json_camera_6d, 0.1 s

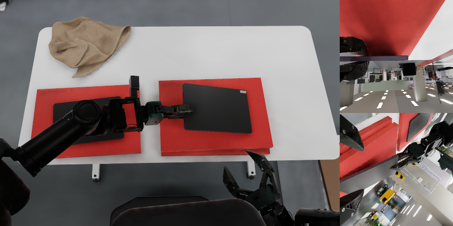R 196 131 739, -46 -77 44, 64 -63 -43, 85. L 78 -7 807, 94 -6 33, 30 -32 -90, 10. Camera 884, 2 -33 -95
{"right": {"position": [0.196, 0.131, 0.739], "rotation": [-0.614, -0.087, -0.784, 0.643, -0.632, -0.434], "gripper": 0.085}, "left": {"position": [0.078, -0.007, 0.807], "rotation": [-0.165, -0.945, 0.284, 0.296, -0.322, -0.899], "gripper": 0.010}}

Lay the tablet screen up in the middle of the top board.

{"right": {"position": [0.197, 0.130, 0.739], "rotation": [-0.595, -0.103, -0.797, 0.651, -0.642, -0.404], "gripper": 0.085}, "left": {"position": [0.080, -0.005, 0.811], "rotation": [-0.162, -0.947, 0.277, 0.341, -0.317, -0.885], "gripper": 0.050}}
